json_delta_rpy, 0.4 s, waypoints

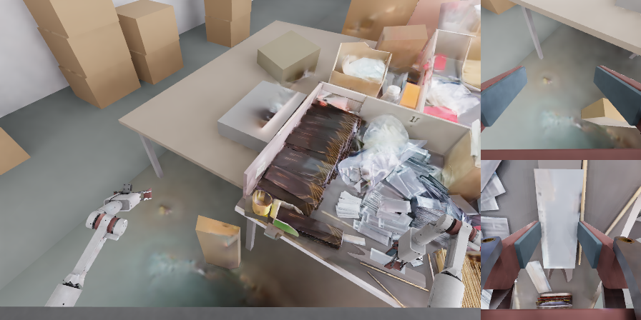R 408 -575 46, 0 0 -100, -89 46 0, 45. L 648 411 159, 75 3 -66, 3 -100 0, 78. Base. Camera 115 -2 955, 66 0 -75, 0 -100 0

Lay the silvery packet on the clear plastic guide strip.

{"right": {"position": {"x": -0.5, "y": 0.4, "z": -18.6}, "rotation": {"roll": 0.1, "pitch": 0.1, "yaw": 0.0}, "grip": 0.53}, "left": {"position": {"x": 0.1, "y": -0.1, "z": 0.1}}}
